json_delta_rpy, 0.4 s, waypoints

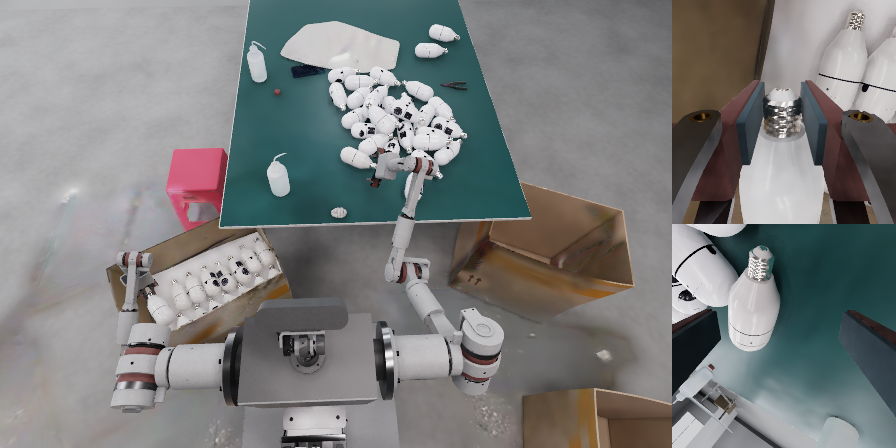R 709 -217 95, 56 24 -79, -83 22 -52, 77. L 340 654 -172, -4 17 -99, 64 -75 -15, 25. Camera -118 -49 1188, 48 -2 -88, -4 -100 0

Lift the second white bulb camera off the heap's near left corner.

{"right": {"position": {"x": 65.3, "y": 47.3, "z": -1.1}, "rotation": {"roll": 10.5, "pitch": 4.6, "yaw": -11.3}}, "left": {"position": {"x": -19.1, "y": -1.0, "z": -76.3}, "rotation": {"roll": 1.3, "pitch": 6.2, "yaw": -11.4}, "grip": 0.00}}
